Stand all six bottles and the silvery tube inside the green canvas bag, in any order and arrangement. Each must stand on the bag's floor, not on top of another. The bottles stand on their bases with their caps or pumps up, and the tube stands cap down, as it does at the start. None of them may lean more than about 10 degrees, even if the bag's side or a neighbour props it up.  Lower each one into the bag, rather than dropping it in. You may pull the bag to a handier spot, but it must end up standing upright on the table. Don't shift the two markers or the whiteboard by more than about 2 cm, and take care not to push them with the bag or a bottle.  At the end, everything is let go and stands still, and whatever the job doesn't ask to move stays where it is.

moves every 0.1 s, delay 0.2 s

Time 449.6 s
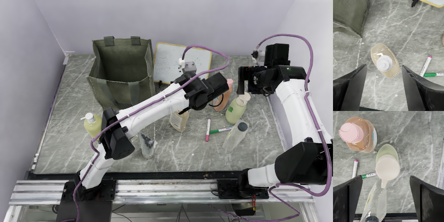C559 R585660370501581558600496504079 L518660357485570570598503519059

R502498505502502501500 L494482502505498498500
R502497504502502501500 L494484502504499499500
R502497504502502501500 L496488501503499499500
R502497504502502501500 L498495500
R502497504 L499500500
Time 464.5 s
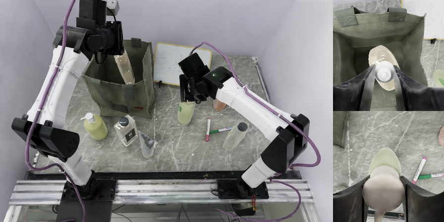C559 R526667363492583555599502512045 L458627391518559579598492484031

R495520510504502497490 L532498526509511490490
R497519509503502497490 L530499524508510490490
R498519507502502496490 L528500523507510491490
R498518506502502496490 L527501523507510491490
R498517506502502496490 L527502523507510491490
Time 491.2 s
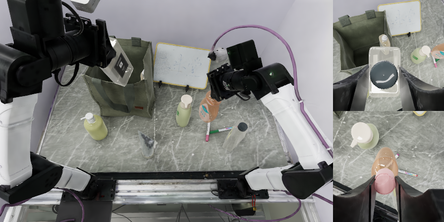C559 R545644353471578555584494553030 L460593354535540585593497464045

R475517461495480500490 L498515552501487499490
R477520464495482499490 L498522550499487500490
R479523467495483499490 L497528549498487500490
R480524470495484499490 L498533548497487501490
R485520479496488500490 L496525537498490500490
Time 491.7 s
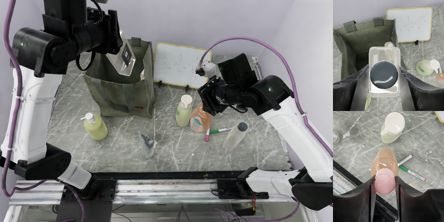C559 R536645340459578547571494570030 L462599369525542587596497473045

R486521484497490501490 L495525536499490500490
R487524487498491501490 L495526535499490500490
R486529486498490501490 L495531538499489501490
R487524488497491501490 L495527533499490501490
R489526491498493501490 L496532533498491501490
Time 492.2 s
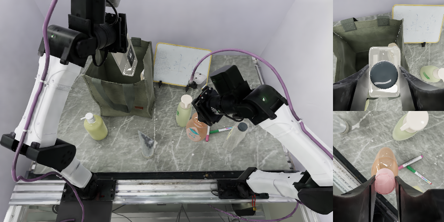C559 R533651333455579541562495578030 L463610379519548586598497481045

R491527495498495501490 L495531531498491501490
R492530495498495501490 L494530530499491501490
R493528495498496501490 L493528529499492501490
R493525495498496501490 L492526524499493501490
R493521496499496502490 L492523519500493501490
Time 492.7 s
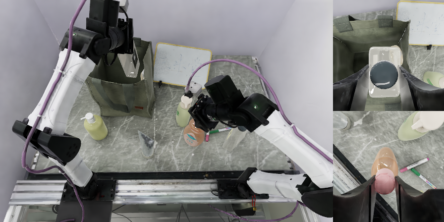C559 R531658331454580539559495580030 L465621388514552584599498485045

R494518496499496502490 L492519515500494501490
R494517496498496501490 L492517513500494501490
R495516495498496501490 L492514512500495501490
R495516495498497501490 L492514512500495501490
R496518494497497500490 L491516511500495501490
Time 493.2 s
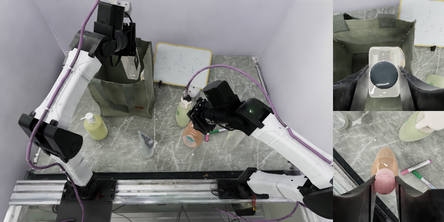C559 R531663331453579539559495581030 L465627392512554583599498487045

R496517493497497500490 L491518511499495501490
R496516493497497500490 L491517510499495502490
R496514494497497500490 L491512508499495501490
R497513494497497500490 L491509508500495501490
R498512494497497500490 L491508507500495501490
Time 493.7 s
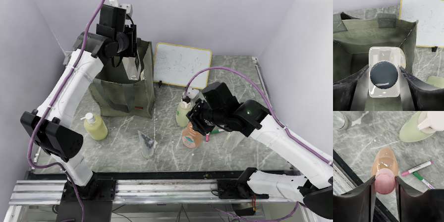C559 R530665331453579539558495581030 L466630394512555583599498487045

R498512494497497501490 L491509507500495501490
R498512494497497500490 L490509506500495501490
R498510494497497500490 L491509505500495501490
R498505496498498500490 L493506504499496501490
R498502497 L496501502
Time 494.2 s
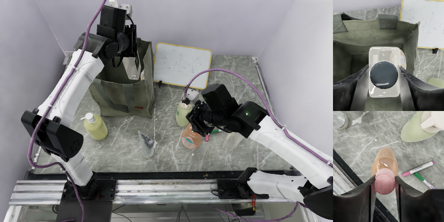C559 R530667331452579538558496582030 L465631395510554583599498489045

R498502498 L499498501
R499502499 L501496499
L501494498
L500494499
L500494499
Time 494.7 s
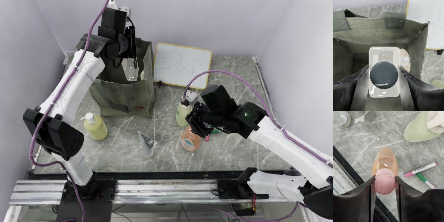C559 R530668330451580536556497583030 L463634396507556583600499493045

L500502500500500500490
L500510502499499500490
L500522505497498501490
L501534508496497501490
L501546509494497501490
L501554510492497502490
L501555509492498502490
L501552509493498502490
L500548508495498501490
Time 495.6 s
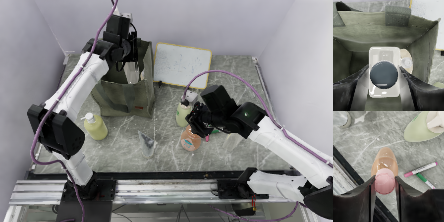C559 R530668330451580536556497583030 L464643398504559581600499495045

L499544507496498501490
L498543507496498501490
L498542505496498501490
L498534503496499501490
L498532502497499501490
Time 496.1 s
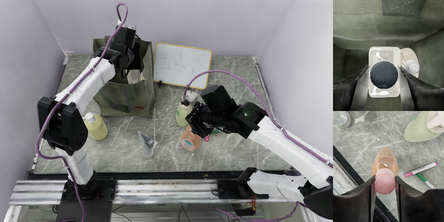C559 R530668330451580536556497583030 L465657401503563578600499497045

L498529501497499501490
L498529501497499501490
L497527500496499502490
L497526500496499502490
L496524500497499502490
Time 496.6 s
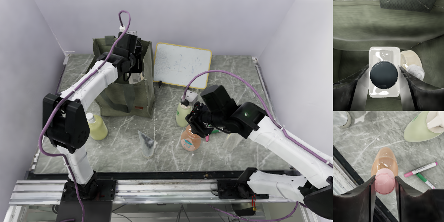C559 R530668330451580536556497583030 L465664403503563578600499497045

L496524500497499501490
L496524500
L497524501
L497522501
L497519500
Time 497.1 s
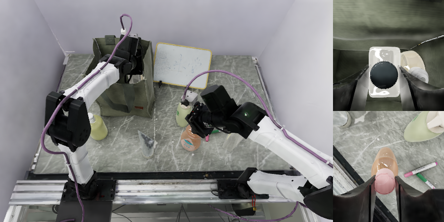C559 R530668330451580536556497583030 L465668404502564577600499498045

L497516499
L496514499
L496513499
L496514499
L497512499
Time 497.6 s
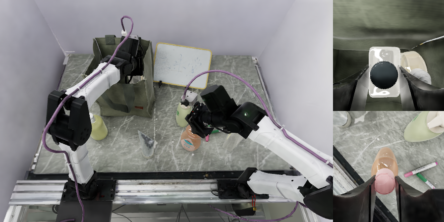C559 R529668330451580536556497583030 L465670404502564577600499498045

L498509498
L499505498
L500501498
hold
hold
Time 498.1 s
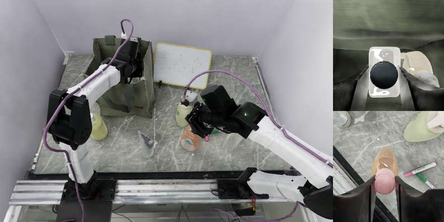C559 R530668330452580536556497583030 L464673404501565576600499499045

R500503500 L500503499
R500506500 L500506500
R500506499500500500529 L500506500500500500514
R500505500500500500529 L500505500500500500511
R501505499500500500527 L500504500500500500510
R505508495497500498500 L499509494496501501500
R508503491496500496500 L498508487492501502500
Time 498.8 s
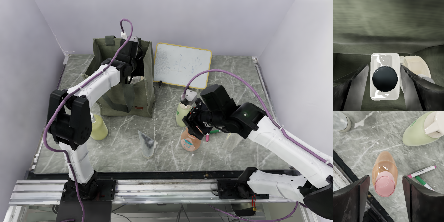C559 R528667332449577538557496582056 L465671407502561579600498499055

R510496490495500495500 L497503483489501503500
R510482490495500495500 L497493482489501503500
R508466491495500496500 L497484483490501503500
R511462493495503496500 L497482482489501503500
R516468492493506494500 L496484479488501504500
